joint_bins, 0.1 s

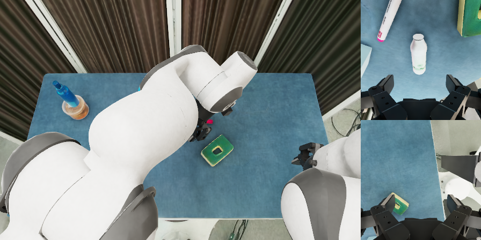R joints -1 -40 -1 -153 0 113 45, 331 -257 299, -1 2 -100, -100 4 1, 85. L joints -28 34 -2 -97 14 99 -25, 496 36 107, -33 45 -83, -82 -57 2, 85. Camera 216 -4 877, 37 7 -93, 15 -99 -2

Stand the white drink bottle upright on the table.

128 128 128 128 128 128 128 255 128 128 128 128 129 128 128 255
